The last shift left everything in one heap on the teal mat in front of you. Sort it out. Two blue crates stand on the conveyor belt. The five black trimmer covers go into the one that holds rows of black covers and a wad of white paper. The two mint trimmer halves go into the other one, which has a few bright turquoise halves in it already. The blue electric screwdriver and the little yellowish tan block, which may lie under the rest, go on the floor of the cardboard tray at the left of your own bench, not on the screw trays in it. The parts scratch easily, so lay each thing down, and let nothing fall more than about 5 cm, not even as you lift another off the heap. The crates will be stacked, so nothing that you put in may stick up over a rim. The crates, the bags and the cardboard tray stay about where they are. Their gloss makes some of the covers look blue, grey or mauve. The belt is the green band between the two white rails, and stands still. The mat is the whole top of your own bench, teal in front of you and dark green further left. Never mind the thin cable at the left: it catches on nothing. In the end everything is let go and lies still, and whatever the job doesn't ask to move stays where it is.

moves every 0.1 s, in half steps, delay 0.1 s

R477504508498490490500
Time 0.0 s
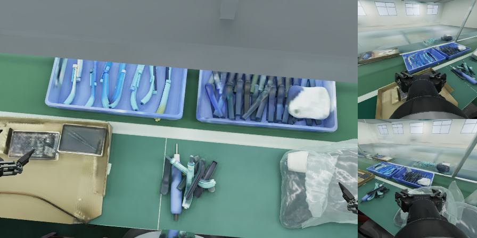C572 R612727289476556579595499530103e596699149 L396728314538558572587504450104e381698172

R454508518493480480500
R421510530491466470500e557432526
R405514536489456463500e576416542
R392520535487450462500
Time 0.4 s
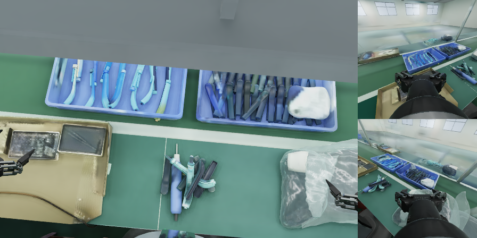C572 R602728293473564572588485546103e603692154 L396728314538558572587504450104e381698172

R392518535489448463500
R391518533490444468500
R393520529491442470500e583452623
R397520520492442473500e571460627
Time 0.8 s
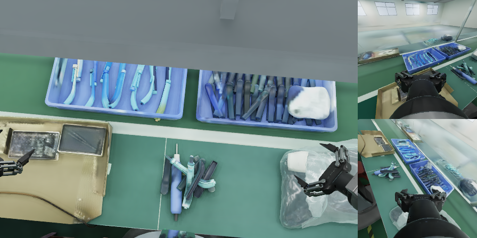C572 R581732301467577555558471576103e621682173 L396728314538558572587504450104e381698172

R396522511492442477500
R398522505494440478494
R403524499497440475494
R406524491500440474483
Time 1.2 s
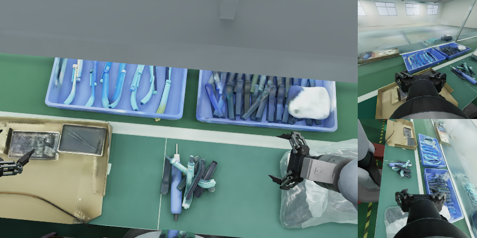C572 R560737303462586535515468594100e632676200 L396728314538558572587504450104e381698172

R404524482502438475486
R406526472501436477478
R406528465500434478485
R407528459499434480477
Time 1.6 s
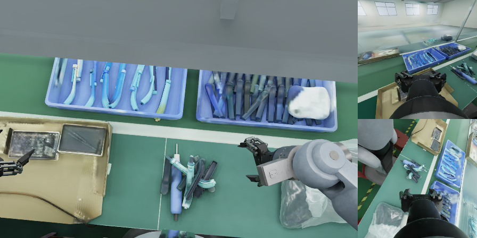C572 R541742300466592519467469589078e634675228 L396728314538558572587504450104e381698172

R409528454499434482484
R414528456499436487479
R418526457498440488486
R441520469497456492487e450474594
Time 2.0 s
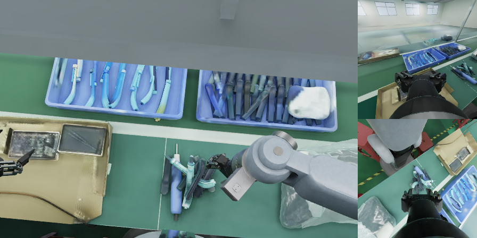C572 R523747291472596504427476563053e627673254 L396728314538558572587504450104e381698172

R459514479498468495493e461470564
R484506498500486496500
R493502501
hold
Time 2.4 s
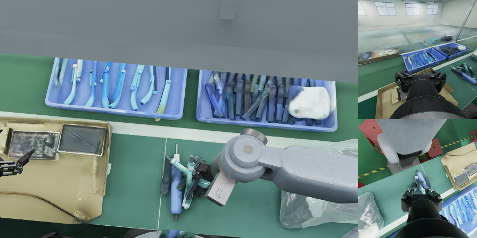C572 R515750287475597497415479549043e620670267 L396728314538558572587504450104e381698172

hold
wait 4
R492532492
R484562487499498502500
R478586476
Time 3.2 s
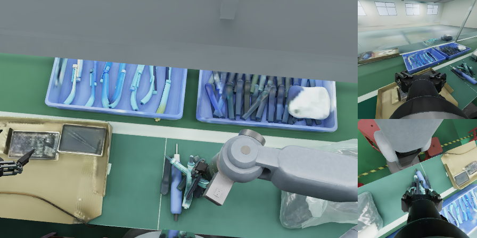C572 R514754288475597499415479549043e619671269 L396728314538558572587504450104e381698172

R476590479
R478584485
R482572491
R489554495e480508522
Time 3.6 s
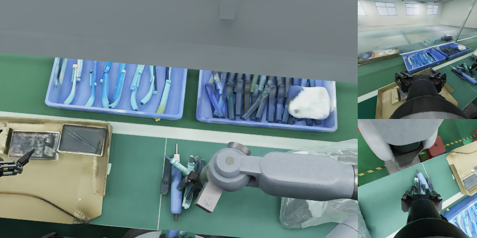C572 R510771285475597498415479548043e615678274 L396728314538558572587504450104e381698172

R491538496e484496517
R497518501
R499506502
R499500502502500501460
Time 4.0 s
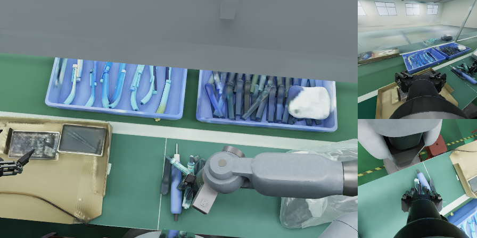C572 R508777284475597497415479548043e612679278 L396728314538558572587504450104e381698172

R499500502502500501460
R500500500502500501469
R500500500500500500482
R498500499500500500482
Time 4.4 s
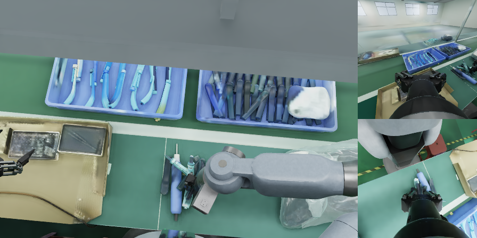C572 R508777284475597498415479548019e612679277 L396728314538558572587504450104e381698172

R498500499500500500482
R500486500
R500472500
R499450502
R499436502
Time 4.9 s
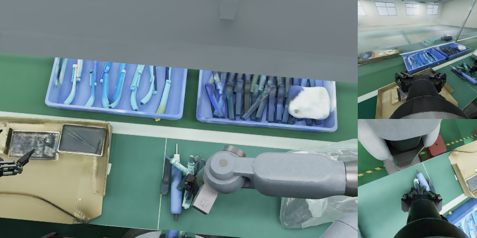C572 R508774284475597497415479548019e613678277 L396728314538558572587504450104e381698172

R498424504
R498418504
R500430504
R500444504
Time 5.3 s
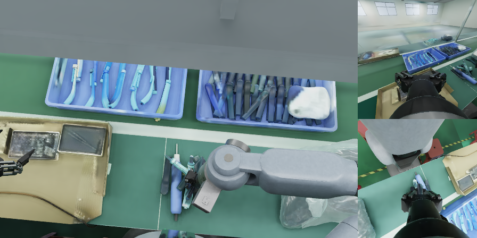C572 R508759284475597497415479548019e614671275 L396728314538558572587504450104e381698172

R499470502
R498490504
hold
hold
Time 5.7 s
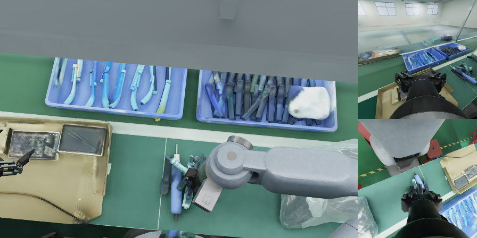C572 R508754284474597498415479548019e614669274 L396728314538558572587504450104e381697172

R511504526 L521502502502512512500
R518508555499498497490 L542506504501522524500
R532514595499500493490 L573508506503538536500e460438529
R538518617498500490490 L589510509504550543500e449428544
R542520630497502492490 L595516507503554545500
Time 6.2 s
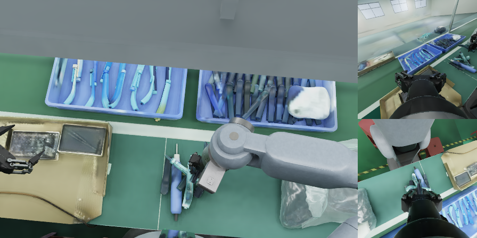C572 R512756297477597496413482546019e613668275 L405729315540564565573522435104e375691177

R543522631497500492490e471478529 L597512506504556543500
R545524631498500490490e462476534 L597512506505558539500
R544518633499502491490 L597512506506562537500
R545518631499502493490 L594514502505562535500
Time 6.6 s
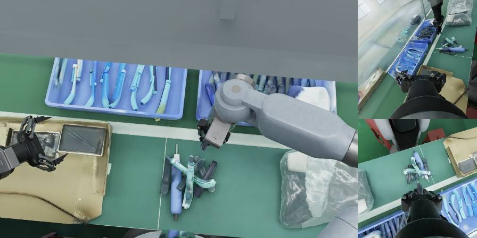C572 R520760322483598493411488544019e607666282 L424733317542575551530541414104e365683193

R544520629497502492490 L593514500507562531500
R545528627497502492490e434492549 L592516497506564528500
R542534623497502492490e425494551 L591518494505566526500
R538556591499502491490 L585518494509566521494
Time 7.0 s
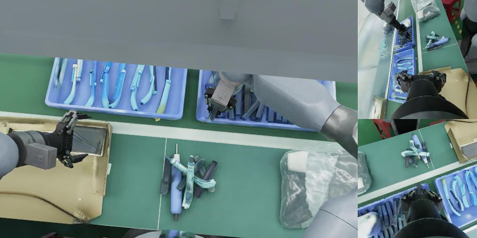C572 R528765346488599490410494543019e596667290 L443736316544583534479547414104e357679218

R523576555 L581518492512566518494
R513578516 L581522488514566512484
R505560504 L580524483516568509487
R499538502 L577526482517568507480
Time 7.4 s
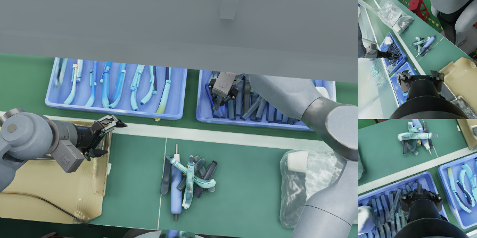C572 R532778356491599490410496544019e589672296 L460740314547586520435549442092e357678240

R501530498e491506505 L577526480517566505486
R500516500e492498503 L577528476519566501481
R502504501 L579528472520568499487
R501498503500500500515 L577530471520566498481
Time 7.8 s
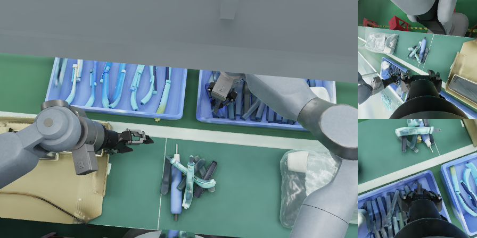C572 R532783356491599490410496544019e587674297 L476746310552585508416552488070e361678258

R501498503500500500515 L577530471521566496486
R499498502500500500513 L571530469519562495481
L571528471518560492488
R500468500 L552520478514544493488
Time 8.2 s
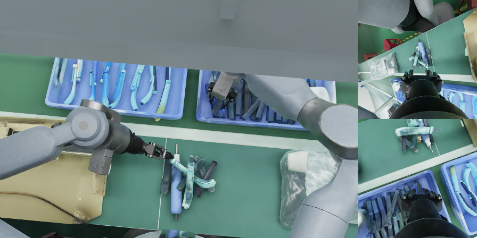C572 R532783356491599490410496544032e587673297 L491751304555583496424553538048e367680272

R500440500 L536514487509528495493e522484535
R498412506 L517506496505514498500e513468521
R497402503
R498414504
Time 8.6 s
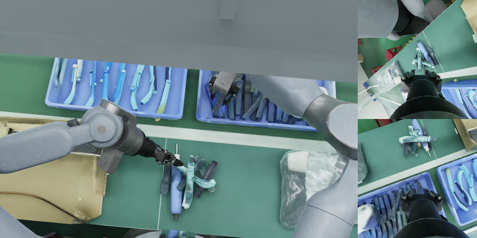C572 R532770356491599489410497544032e588667295 L498754302557582490434552554040e372679280

R499432502e499444491
R501468498e496462494
R501488503 Le502484501
R499504497 Le502484501
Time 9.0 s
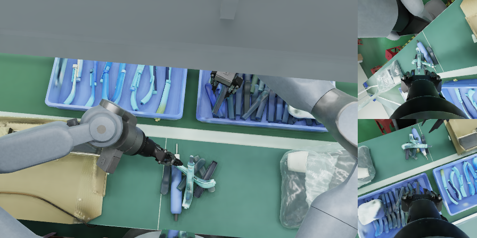C572 R532759357491599490410496544032e589659294 L498754302557582490434552554039e372678280

R497502497
hold
hold
hold
hold
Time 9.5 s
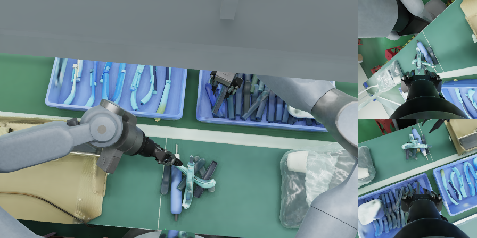C572 R532759356491599490410496544032e589659294 L497754302556582490434552554039e372677280

hold
hold
hold
L514524493499496497500
L525546487497494497500
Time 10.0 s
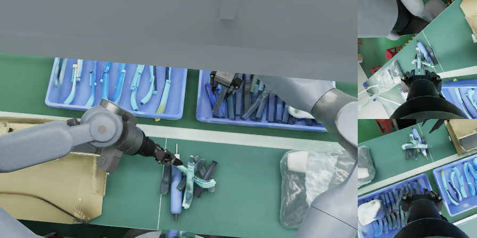C572 R532759356491599490410496544032e589659294 L498754303557582491434552554039e373677281

L533562477494498498500
L539562484
L533556488e536496543
L528546490e535486541
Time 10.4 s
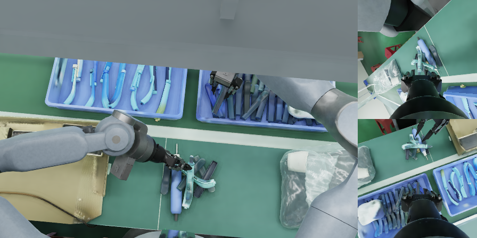C572 R532759356491599490410496544032e589659294 L505766300559580491434554552039e377682286

L518532499
L516526498
L508514497
L502506496e505492504
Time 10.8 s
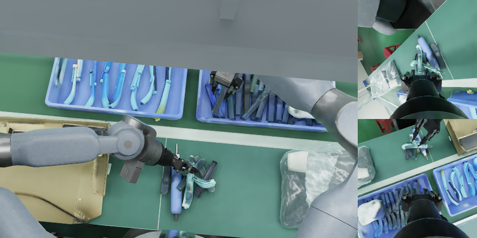C572 R532759356491599490410496544032e589659294 L510772299558581491433554552039e382681292

L499502497500500500461e503490503
L500500500500500500461
L501500498500500500473
L501500498500500500481
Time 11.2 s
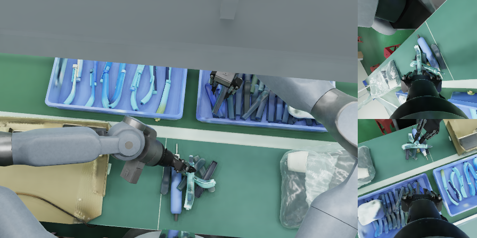C572 R532759356491599490410496544032e589659294 L510773299558581491433554552020e383680292

L501500498500500500481
L501500498500500500481
L499480497
L498460499
L500426504
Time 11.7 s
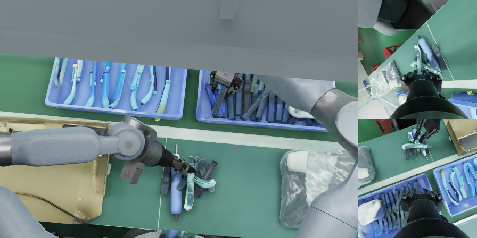C572 R532759356491599490410496544032e589659294 L509770299558581491433554551020e382678292

L501406503
L503408503
L501424503e496446490
L499460502e499464493
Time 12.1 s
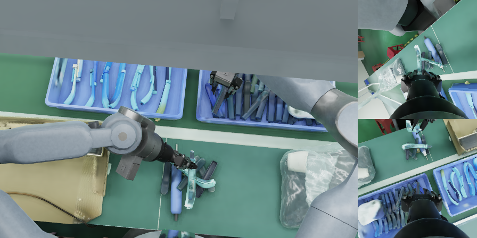C572 R532759356491599490410496544032e589659294 L510753299558581491433554551020e380671290

L498488504
hold
hold
hold
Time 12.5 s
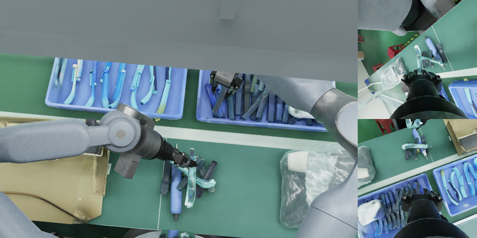C572 R532759356491599490410496544032e589659294 L510750299558581491433554551020e380667289

L491502511489486500490
L483506525478474500490
L470512551468456500490
L463514563459444500490
L456518569456442501490
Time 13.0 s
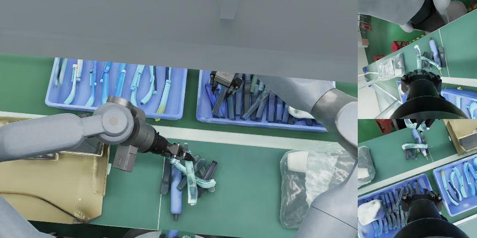C572 R532759356491599490410496544032e589659294 L506751304561578489425562523020e378668286

L458518569454442501490
L458520571452442500490
L456518570452442502490
L454518570451442504490
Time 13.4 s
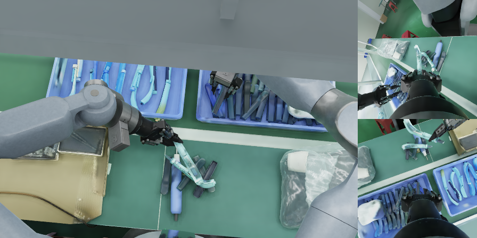C572 R532759356491599490410496544032e589659294 L499753315566574489427561469020e375670283

L456518570452444502490
L456520570450446501490
L454520570447446502490
L454520570447446502490
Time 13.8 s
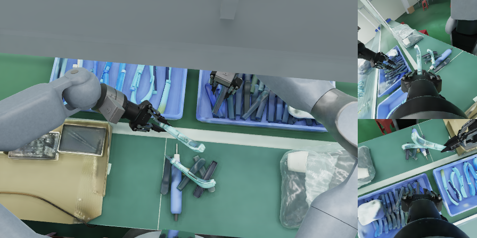C572 R532759356491599490410496544032e589659294 L492756328570570488449539423020e374671283

L455520568449448503490
L455520566446450504490
L455518566445450503490
L454520570445450503490
